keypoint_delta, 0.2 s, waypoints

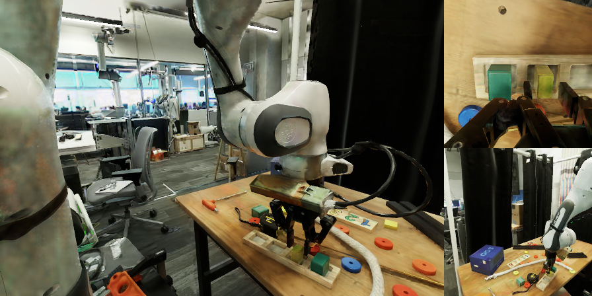R 160 314 427, 0 100 1, -72 -1 69, 31. Camera 355, -1 21 98, 100 3 0

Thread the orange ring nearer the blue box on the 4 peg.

R521467529501499492499500503
